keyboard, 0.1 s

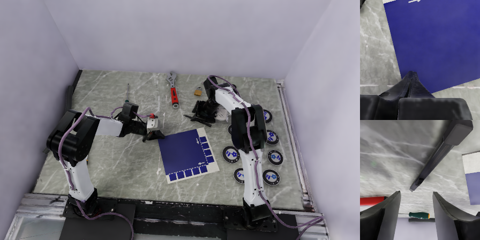R 78 891 585, -27 96 8, -17 4 -99, 45. L -73 879 463, 92 39 -1, -4 6 -100, 0. Camera 920, 1 85 53, 100 -1 0

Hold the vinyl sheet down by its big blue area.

R> f5 s1 k1 x1 L> a1 f6 s1 k1
